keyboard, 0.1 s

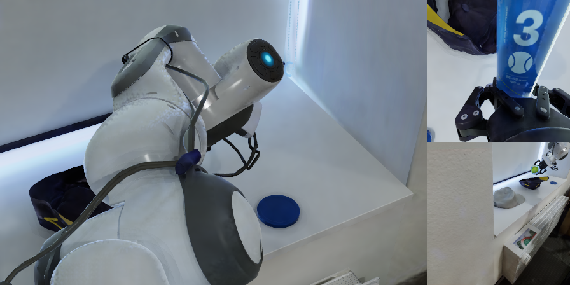R -88 809 1007, -48 75 46, -36 -64 67, 73. Camera 919, 0 64 77, 100 0 0

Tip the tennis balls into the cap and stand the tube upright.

> a9 w3 i2 q1 l2 x40
